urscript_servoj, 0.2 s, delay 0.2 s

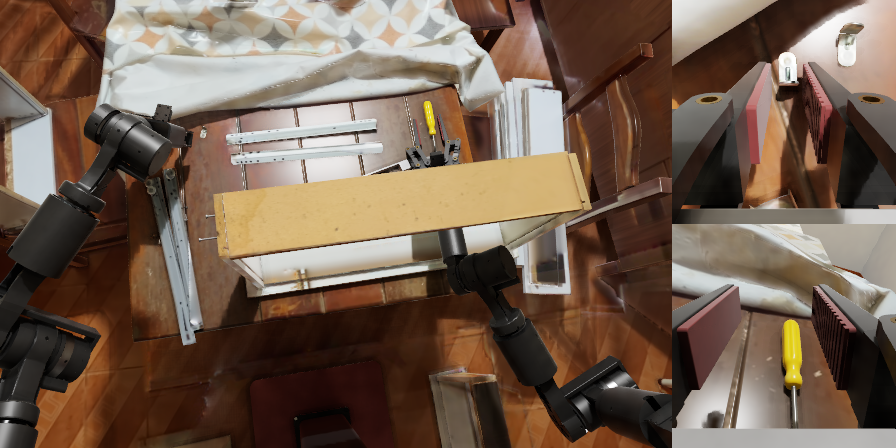R joints -89 96 91 -110 -39 43 32, 672 -280 83, 96 -11 -26, -3 -96 26, 44. L joints 22 78 -58 -45 -41 74 -21, 731 249 22, 36 -11 -93, -31 -95 0, 19. Camera 259 60 994, 23 -12 -97, -15 -99 8
servoj([-1.5527, 1.6809, 1.5830, -1.9212, -0.6727, 0.7511, 0.5658]) # right
rq_move(125) # right
servoj([0.3910, 1.3618, -1.0119, -0.7799, -0.7069, 1.2882, -0.3737]) # left
rq_move(198) # left

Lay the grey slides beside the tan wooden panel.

rq_move(119) # right
servoj([0.3910, 1.3510, -1.0165, -0.8077, -0.7079, 1.3127, -0.3815]) # left
rq_move(197) # left
